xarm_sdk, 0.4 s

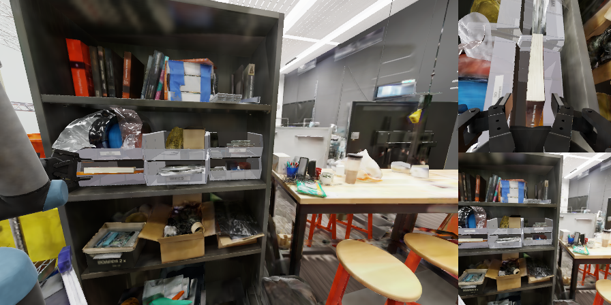R 371 -215 119, 12 -96 -26, -21 23 -95, 51. Camera -360 -69 291, 53 -82 -20, -84 -54 0
arm.set_servo_cartesian([371.2, -214.5, 119.0, -105.5, -10.2, -170.3])
arm.set_gripper_position(511)

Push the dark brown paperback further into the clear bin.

arm.set_servo_cartesian([346.8, -189.5, 127.5, -106.0, -8.9, -168.7])
arm.set_gripper_position(411)
